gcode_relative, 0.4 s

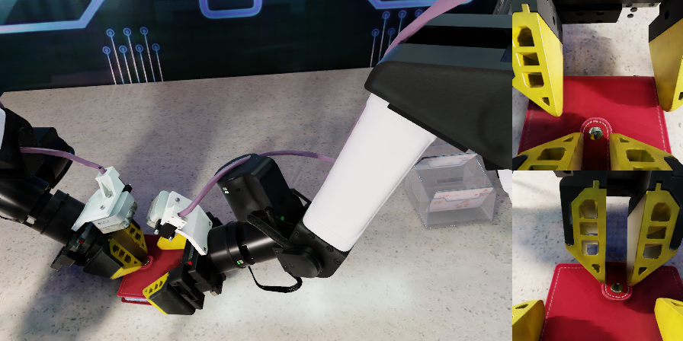R 225 119 28, 11 90 -43, 99 -13 0, 76. L 244 153 30, -15 -74 -65, -98 18 1, 20. Camera -125 -4 495, 75 -3 -66, -7 -100 -4

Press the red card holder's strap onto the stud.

T1 G91 G1 X-0.2 Y-0.4 Z-0.4 A-0.3 B0.0 C-0.1 S76.4
T2 G91 G1 X-0.2 Y-0.1 Z-0.5 A0.2 B0.0 C-0.2 S0.0
